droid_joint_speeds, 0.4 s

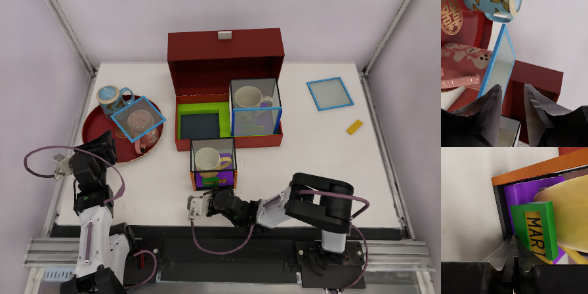R joints 73 106 34 40 24 -40, 202 49 19, 62 62 -49, 69 -12 71, 0. L joints 19 42 18 9 0 -89, 301 368 183, 91 28 -31, 30 9 95, 28. Camera -174 9 981, 49 2 -87, 1 -100 -1

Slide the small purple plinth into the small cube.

[0.00, 0.01, 0.00, 0.01, 0.00, 0.00, 1.00, 0.00, 0.00, 0.00, 0.00, 0.00, 0.00, 0.67]
